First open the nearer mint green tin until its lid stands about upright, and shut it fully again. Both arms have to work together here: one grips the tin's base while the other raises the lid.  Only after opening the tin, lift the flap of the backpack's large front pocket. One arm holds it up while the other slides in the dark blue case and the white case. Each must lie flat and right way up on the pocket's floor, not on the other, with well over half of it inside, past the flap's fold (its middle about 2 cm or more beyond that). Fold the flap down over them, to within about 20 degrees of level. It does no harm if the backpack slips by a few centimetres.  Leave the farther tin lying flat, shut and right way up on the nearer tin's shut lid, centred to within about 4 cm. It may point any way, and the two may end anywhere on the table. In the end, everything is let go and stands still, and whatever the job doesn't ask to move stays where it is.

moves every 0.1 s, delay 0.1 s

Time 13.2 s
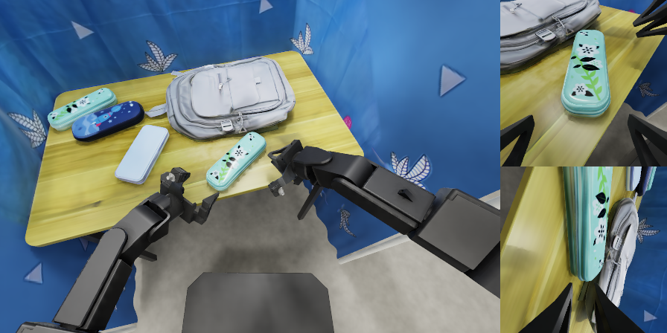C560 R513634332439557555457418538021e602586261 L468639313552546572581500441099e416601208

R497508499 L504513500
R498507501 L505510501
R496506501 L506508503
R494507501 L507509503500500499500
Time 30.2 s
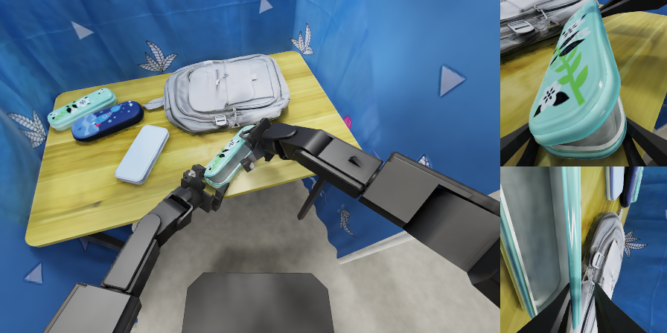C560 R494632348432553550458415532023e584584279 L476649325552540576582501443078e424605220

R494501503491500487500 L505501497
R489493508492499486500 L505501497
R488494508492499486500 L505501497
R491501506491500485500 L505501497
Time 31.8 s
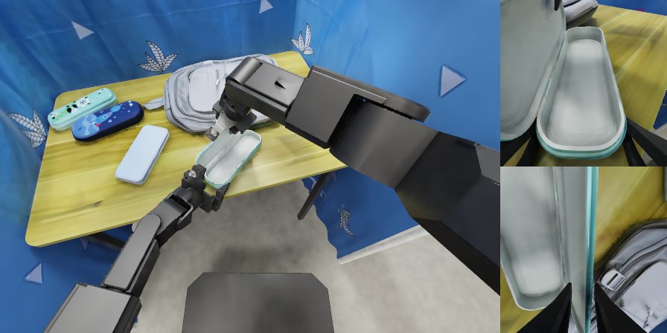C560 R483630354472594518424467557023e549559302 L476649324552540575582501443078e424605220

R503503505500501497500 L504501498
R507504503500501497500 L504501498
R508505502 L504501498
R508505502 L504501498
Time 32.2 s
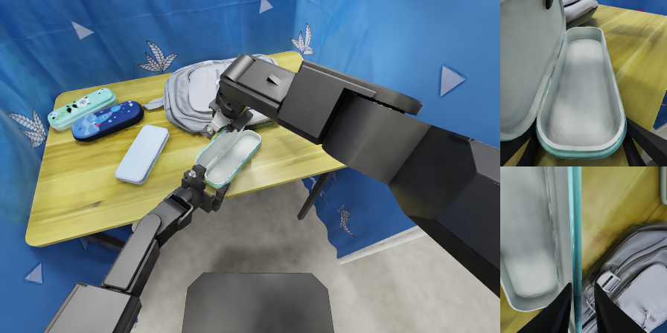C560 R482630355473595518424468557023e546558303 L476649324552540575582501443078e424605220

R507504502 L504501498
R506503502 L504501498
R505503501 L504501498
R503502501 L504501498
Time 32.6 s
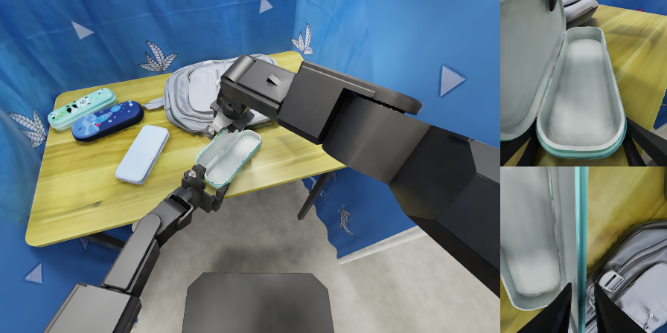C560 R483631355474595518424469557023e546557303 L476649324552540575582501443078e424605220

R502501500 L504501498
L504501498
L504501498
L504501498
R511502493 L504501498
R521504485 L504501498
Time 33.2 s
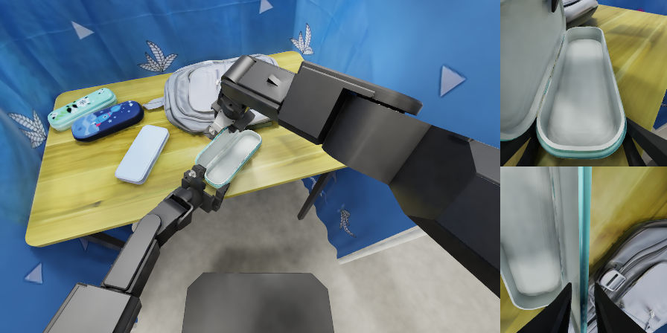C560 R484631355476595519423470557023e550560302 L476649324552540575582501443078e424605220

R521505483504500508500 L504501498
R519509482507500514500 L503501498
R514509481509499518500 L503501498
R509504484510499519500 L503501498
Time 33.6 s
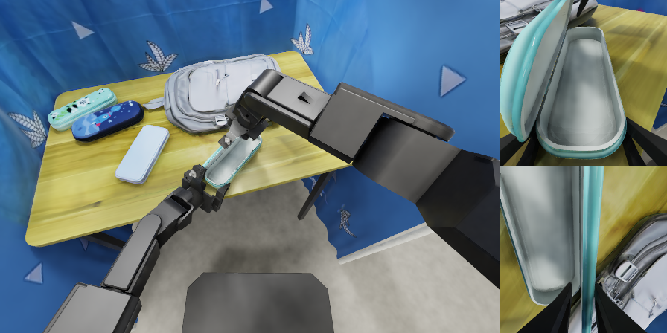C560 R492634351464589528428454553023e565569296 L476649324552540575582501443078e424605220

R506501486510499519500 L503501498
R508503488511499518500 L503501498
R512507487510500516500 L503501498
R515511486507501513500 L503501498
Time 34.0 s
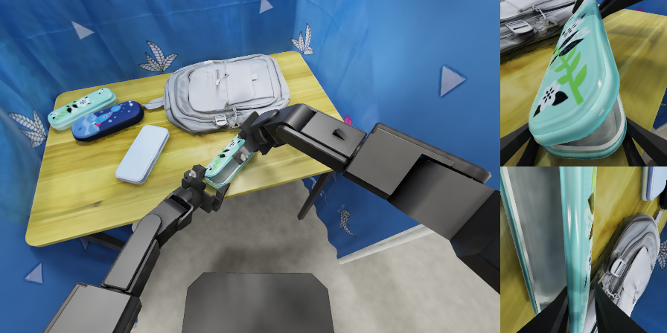C560 R495636348444572542442430542023e579578286 L476649324552540575582501443078e424605220

R511507489504500508500 L503501498
R509501492502500504500 L503501498
R506495494502500503500 L503501498
R506494495502500503500 L503501498
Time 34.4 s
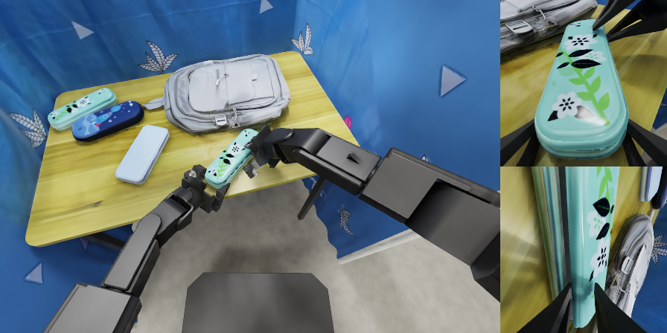C560 R498639344440566544446425539023e585583279 L477649324552540575582501443078e424605220

R507497494 L503501498
R508499493 L503501498
R507498494 L503501498
R507497495 L503501498
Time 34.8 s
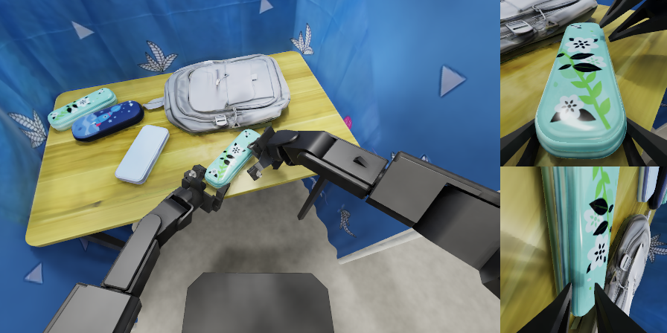C560 R501639342439566545447425538023e588583278 L477649324552540575582501443078e424605220

R505497496 L503501498
R503497497 L503501498
R501497498 L503501498
R501497498 L503501498
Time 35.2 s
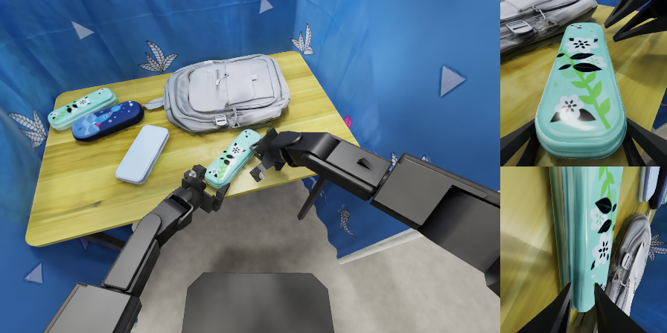C560 R502639342439566545447425538023e589583277 L477649324552540575582501443078e424605220

R501497498 L503501498
R501498499 L503501498
L503501498
L503501498
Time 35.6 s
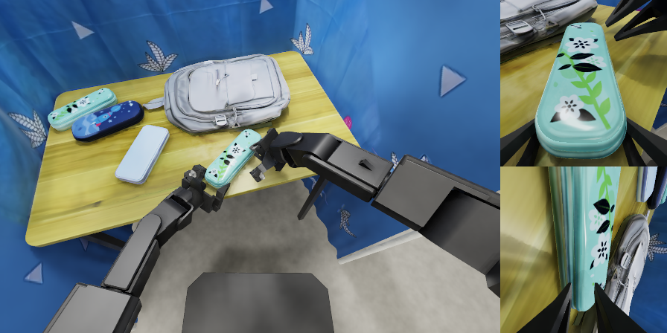C560 R502639342439565545448424538023e590583275 L477649324552540575582501443078e424605220

L503501498
L503501498
L503501498
R504490490501502501522 L503501498499500499523
R509479480502504501522 L503501498499500499523
R509474474501504502513 L503501498499500499521
R504476475503509503500 L502501498499500500505
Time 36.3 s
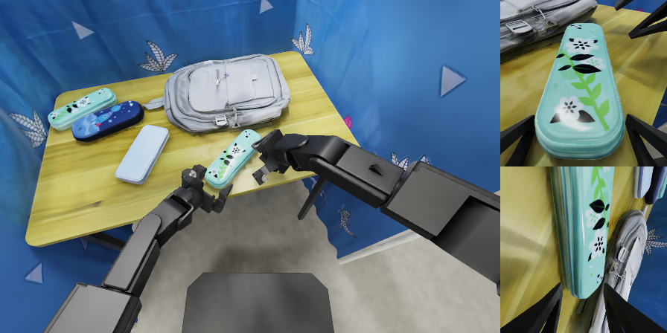C560 R506634336442565549450424541043e594585270 L477649324552540575582501442098e424605220

R501479477506514504500 L502501499
R498486472505514505500 L498491492
R500491472504515504500 L494481486
R501490480504514503500 L489468487
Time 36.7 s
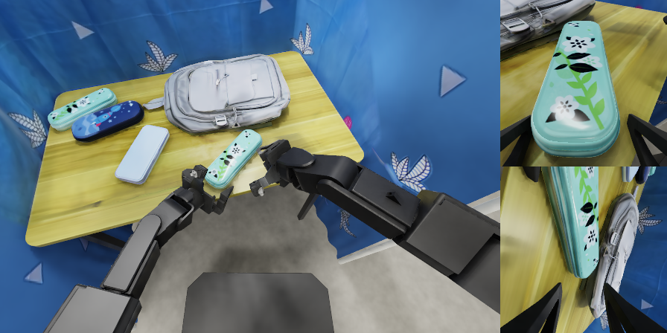C560 R510629327456558569463419545043e596592257 L479649318554544572581498441099e423605217

R497489483504512504500 L483455500503498500500
R495489487504510504500 L479448511505498501500
R492490486504510504500 L468451513504497502500
R493490485504511503500 L461459510501497503500
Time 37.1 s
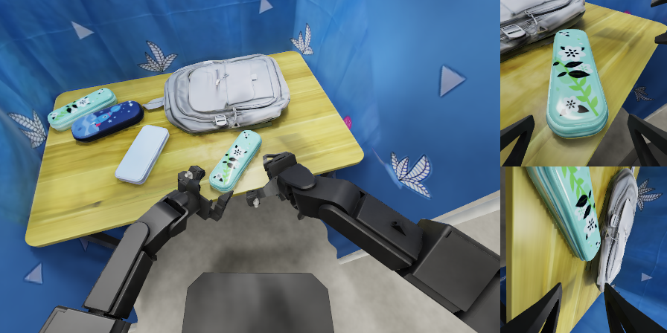C560 R512627323466553578471416545043e595597248 L476638316554546570580496441099e420603212

R492492485503510503500 L458466507500497504500
R490491485504510504500 L457466508500497505500
R490490487504511504500 L458465507499497505500
R489492485503511503500 L459465508500497504500
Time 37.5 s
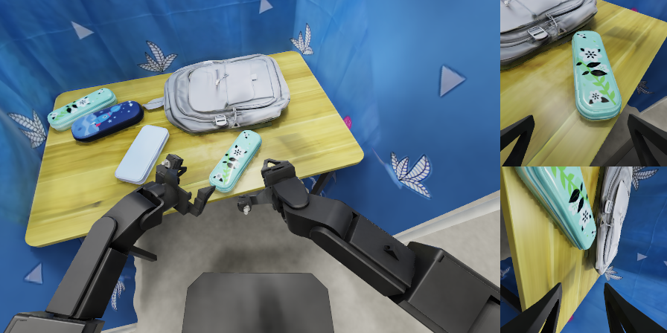C560 R511624317480547586481412544043e588602239 L462630316550555567582496442099e411599211

R484491485504511503500 L458466508500498504500
R481491485504511504500 L458467506499498505500
R479493484502509504500 L459467507500497506500
R475494483502509503500 L460465508500497505500
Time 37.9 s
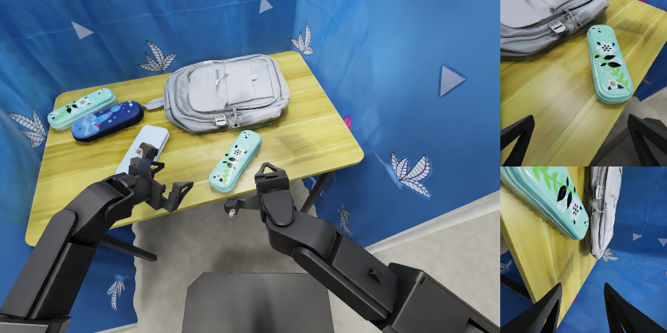C560 R508621313493542591489409541043e579606233 L450624315547562563582496443099e403594211

R470494483503510503500 L461465506499498504500
R465496483502509503500 L459465508500498505500
R465501482501509502500 L459464509500497505500
R468502484501509501500 L464466508500498504500
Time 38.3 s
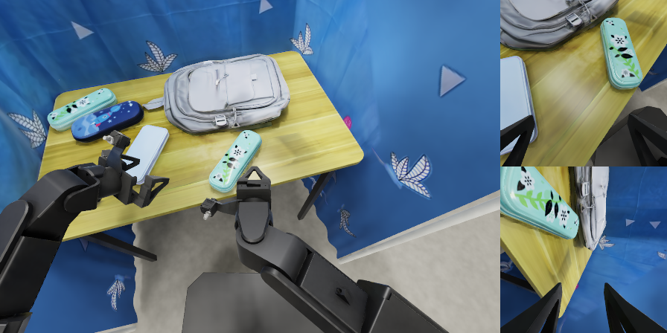C560 R500616308508535594499406535043e566610228 L438618314543569558583495444099e395587212

R469503485500508501500 L467466509502498504500
R474503488500505500500 L473470509503498504500
R478503490500504500500 L485476509504498502500
R480502491501504500500 L493481509504499501500
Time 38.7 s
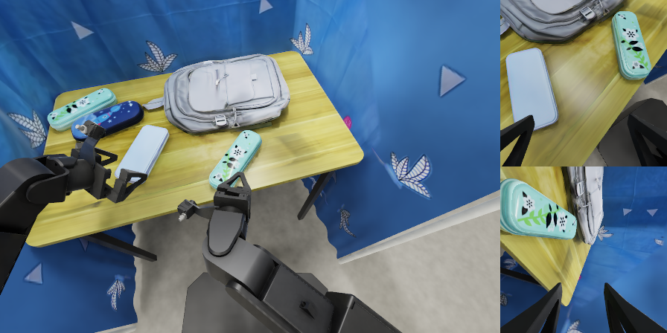C560 R494615305518532593505405532043e555611225 L430613314540573556584496445099e390583212

R478502490500503500500e479499500 L495483509504499500500
R479502491500502500500 L496482509504499500500
R483501494500501500500 L495482509504499500500
R485501495500502499500 L496482509505499500500
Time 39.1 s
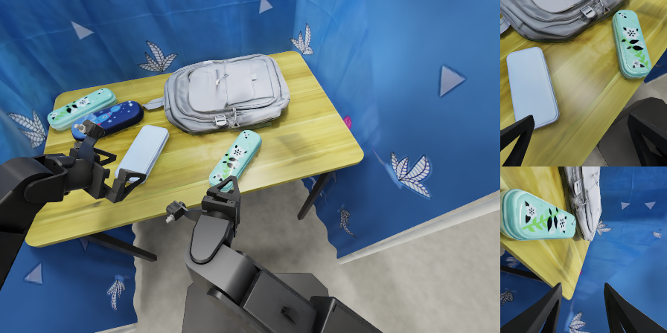C560 R489615302523531592507405530043e550611225 L430613314540573556584496445099e389582213

R484500494500502500500 L495486508504499501500
R483501492500501500500 L497492504
R485501493500501500500 L498496502
R488502495 L499497501
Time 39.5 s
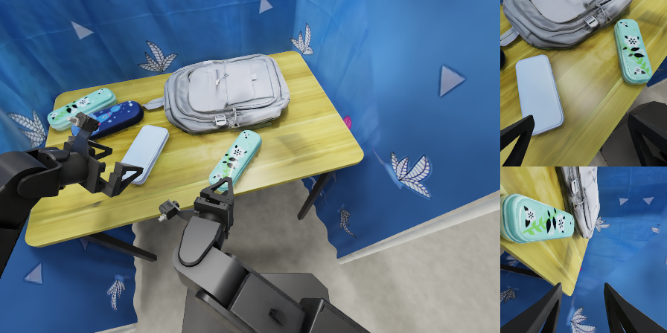C560 R487614301527530592509405528043e546610224 L429609316539571559584498446099e389582213

R489502497e490499496
R491501497e492499496
R492503497
R494502499
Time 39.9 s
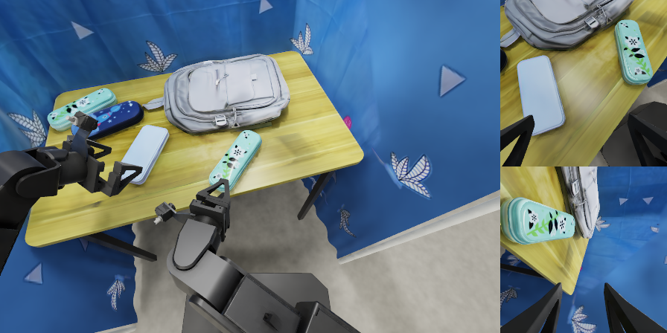C560 R486614300527530592509405528043e544610223 L429609316539571559584499446099e389582213

R494502500
R495500500
R496499500
R498499500
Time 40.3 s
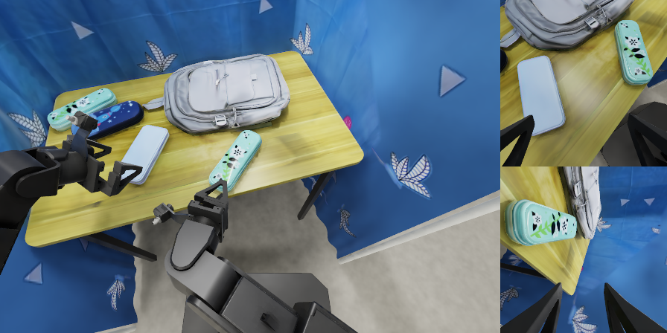C560 R485614300527530591509405529043e544610223 L429609316539571559584499446099e389582214

hold
B506499502
B511498504
B516498506
B519497507
B521497507
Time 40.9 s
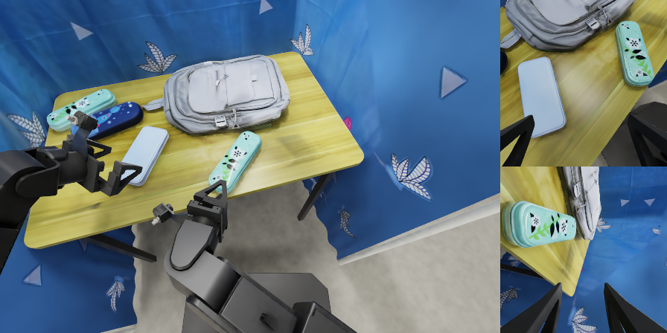C560 R486608302526530592509405529043e546604226 L431602318539571559585499447099e391575215

B521498507
B521498507
B521498507
B521498507
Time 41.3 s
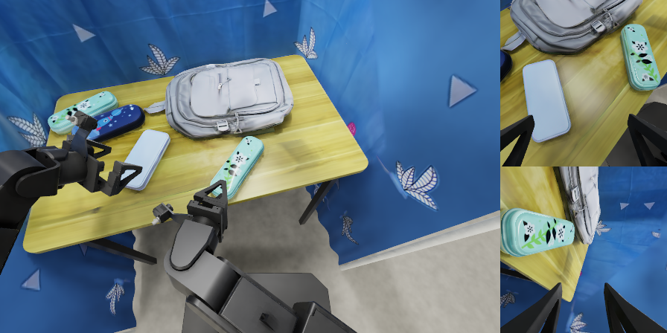C560 R483614303525530592508405529043e543610228 L427608318538571560585499448099e389581215

B521497507
B521497507
B521497507
B521498507
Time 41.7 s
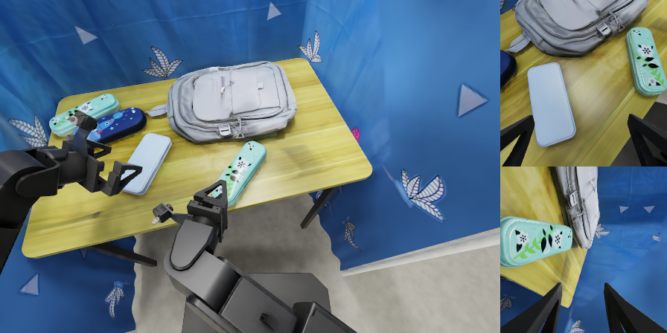C560 R487612304525530592508405529043e547608229 L431606320538571560585499447099e393579216

B521498507
B521498508
B521498508
B521498507
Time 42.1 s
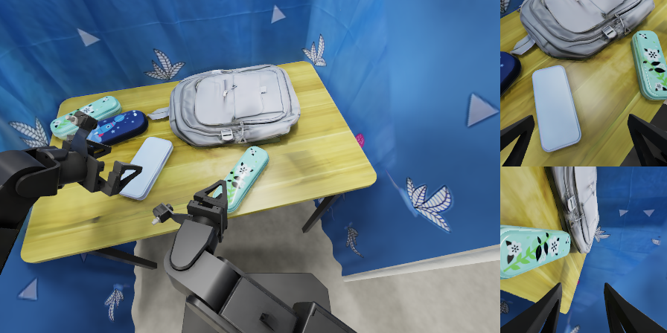C559 R482618307525530592508405529043e542614231 L426612322538571560585499448099e388585218

B521497507
B520497507
B520497507
B520498507
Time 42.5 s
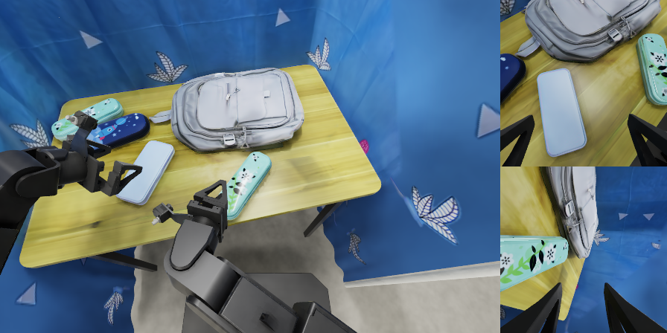C558 R488613306525530592508405529043e548609230 L432608321538571560585499448099e394581217

B521498507
B521498508
B521498508
B521497507
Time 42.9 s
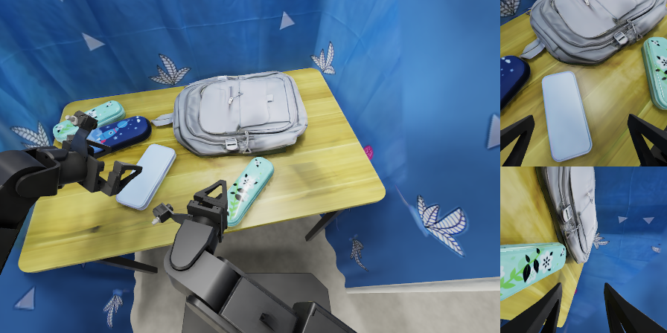C560 R485613303525530592508405529043e545609227 L429607318538571560585499448099e391580215

B521497507
B521497507
B521497507
B521498507
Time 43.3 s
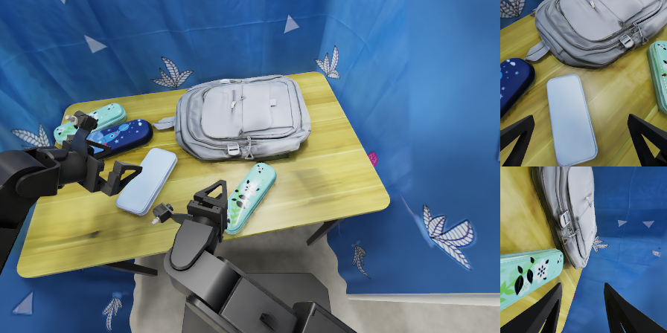C560 R483614303525530592508405529043e544609227 L428608318538571560585499448099e390581214

B521498507
B521498508
B521498508
B521497508
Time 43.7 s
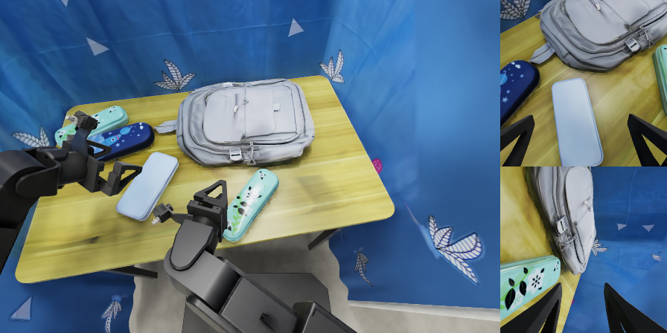C560 R487617302526530592508405529043e546613226 L431612317538571559585499447099e392585214

B521497507
B521497507
B521497507
B521498507
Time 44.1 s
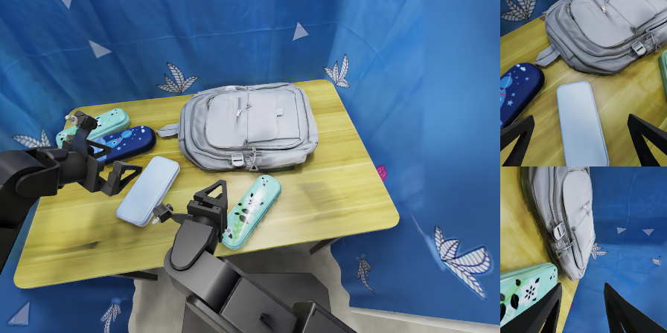C560 R484612304525530592508405529043e544607228 L428606319538571560585499447099e390579216

B521498507
B521498507
B520498507
B520497508
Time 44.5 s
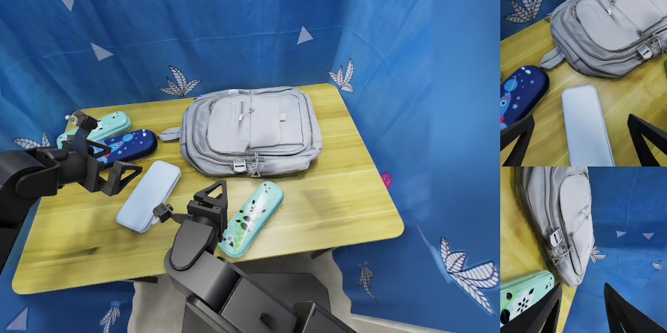C560 R484614302525530592508405529043e545609226 L428608317538571560585499448099e391581213

B520497508
B521497508
B521497507
B521498507
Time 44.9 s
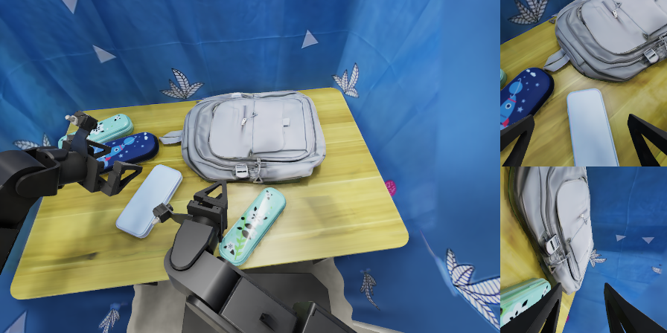C560 R485613303526530592509405529043e544609227 L429608319539571559585499447099e390581216

B521498507
B521498507
B521497507
B521497507
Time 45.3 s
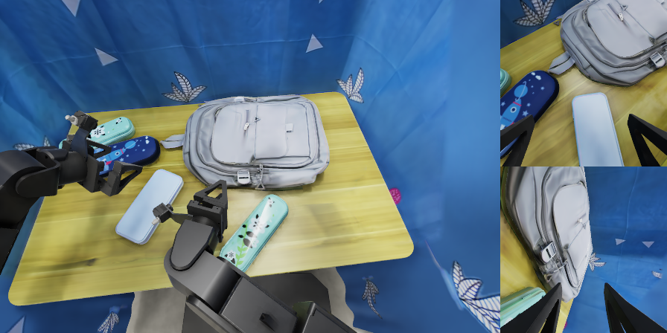C560 R482610302525530592508405529043e542606227 L426605317538571560585499448099e388578214

B521497507
B521497507
B521498508
B521498508
